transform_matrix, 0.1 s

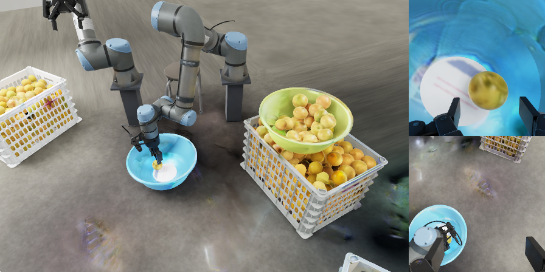R 371 -363 740, 51 2 -86, 0 -100 -2, 88. L 402 -139 76, -1 0 -100, -86 -51 0, 66. Camera 1393 104 1114, -74 1 -67, 4 100 -3
right matrix: 0.860 -0.004 0.511 0.371 -0.015 -1.000 0.018 -0.363 0.510 -0.023 -0.860 0.740; gripper: 0.088
left matrix: 0.507 -0.862 -0.006 0.402 -0.862 -0.507 0.004 -0.139 -0.007 0.003 -1.000 0.076; gripper: 0.066

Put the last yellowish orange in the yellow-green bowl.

left matrix: 0.512 -0.859 -0.006 0.402 -0.859 -0.512 0.003 -0.140 -0.006 0.003 -1.000 0.073; gripper: 0.080
